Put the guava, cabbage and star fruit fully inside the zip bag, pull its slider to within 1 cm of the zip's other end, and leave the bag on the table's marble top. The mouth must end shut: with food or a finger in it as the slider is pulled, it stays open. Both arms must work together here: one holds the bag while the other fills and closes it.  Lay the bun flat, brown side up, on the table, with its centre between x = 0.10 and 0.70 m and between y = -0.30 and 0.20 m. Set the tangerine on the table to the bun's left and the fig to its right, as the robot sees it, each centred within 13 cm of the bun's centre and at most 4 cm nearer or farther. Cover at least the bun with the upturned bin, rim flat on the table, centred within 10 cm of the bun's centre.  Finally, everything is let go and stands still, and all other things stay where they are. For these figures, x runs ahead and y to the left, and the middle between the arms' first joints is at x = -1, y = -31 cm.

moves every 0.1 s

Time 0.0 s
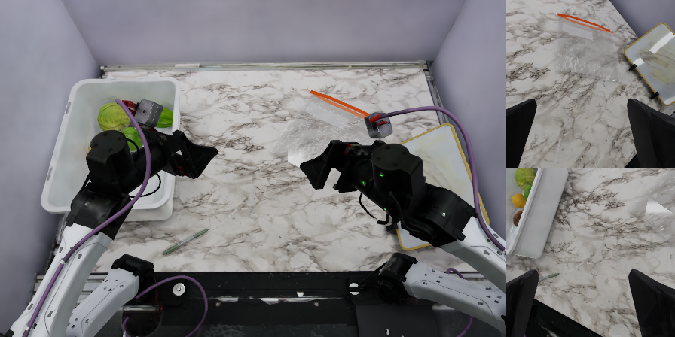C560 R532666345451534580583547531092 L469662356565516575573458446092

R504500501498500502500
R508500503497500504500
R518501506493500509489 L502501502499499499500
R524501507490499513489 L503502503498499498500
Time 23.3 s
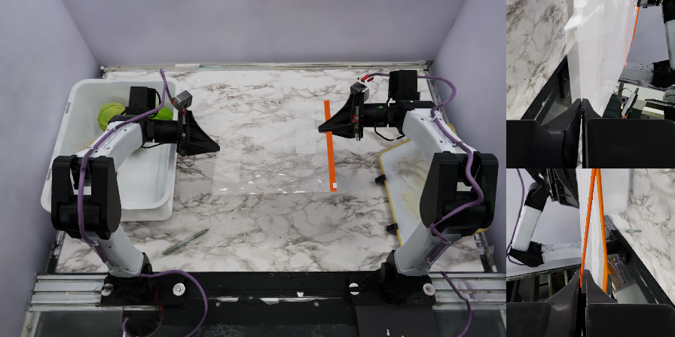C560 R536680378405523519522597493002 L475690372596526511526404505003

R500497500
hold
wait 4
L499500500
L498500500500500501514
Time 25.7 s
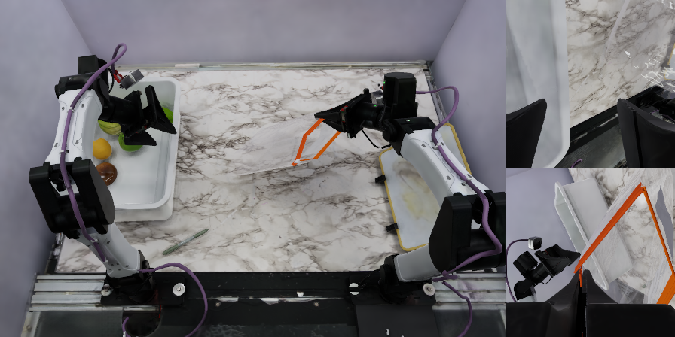C560 R536680387434547559525588459002 L441689380557576531579439506072

R506515526487534491499 L446495519511487539506
R507512526487535490499 L446494522512487539509
R508507527488535490499 L446492524513488539506
R509505529489536489499 L449496526513489536509
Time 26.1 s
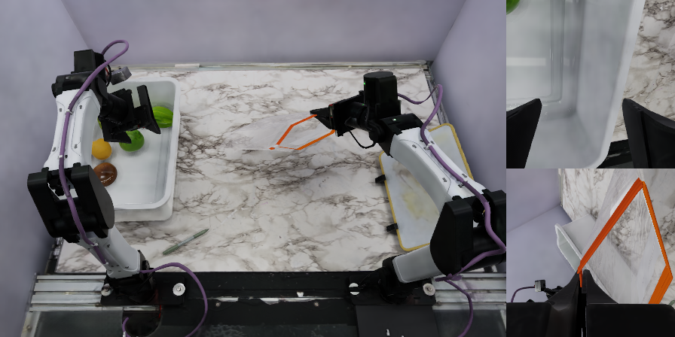C560 R534682393458559569517580442002 L425692384520589540595473514083

R510511529488536489499 L453500527512490533506
R511517526486535489499 L458512526511492527500
R513519524486535488499 L461522525509493522500
R514516520488531489499 L467532525508495515500
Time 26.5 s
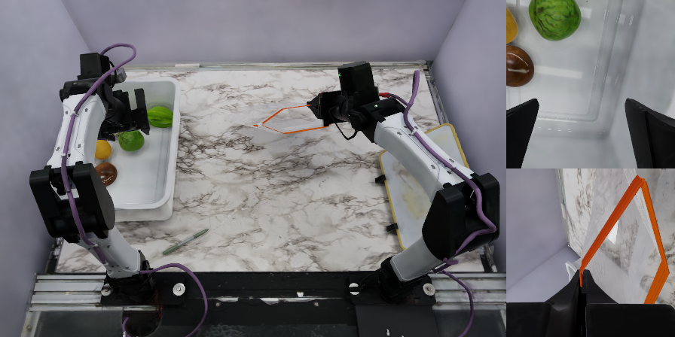C560 R533683399479568571507573432002 L416697388498590544598493518088

R514514517490528489499 L471537527508497510500
R514514511491523491499 L476537528508498506500
R513512509493519491499 L478537526507498504500
R512511505495513493499 L481525523507498504500
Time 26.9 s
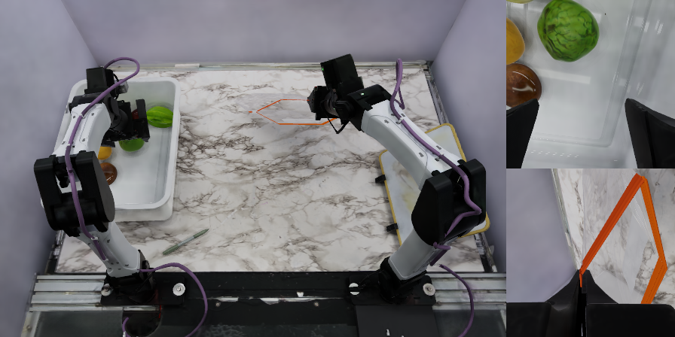C560 R535685403497574567496567426002 L410712392492589545598499518088

R510510503496509493499 L485514521507498503500
R509509503497506494499 L489504518507498503500
R507507503498505495499 L490500514506498502500
R505506504499504495499 L492499510505498502500
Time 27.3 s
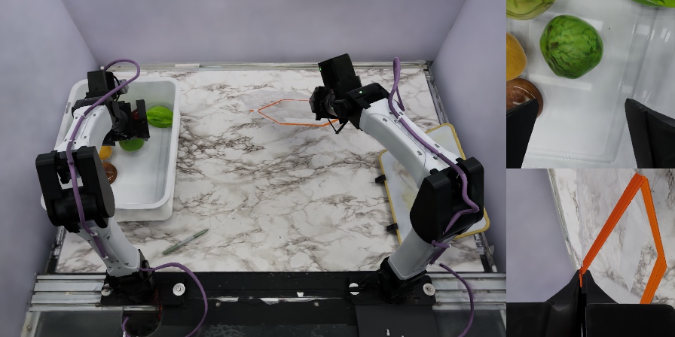C560 R536686403502575566494566425002 L409714395491587548598500518088

R504506504499503496499 L492500507503498502500
R503504502499502497499 L493500506503498502500
R502502501 L493500506503498501500
L494500505502498501500
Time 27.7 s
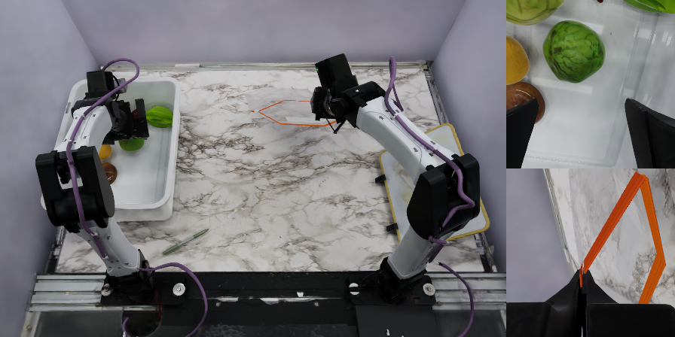C560 R537688404506576565494565424002 L408714396490586550598500519088

L495500503
L498501502
hold
hold
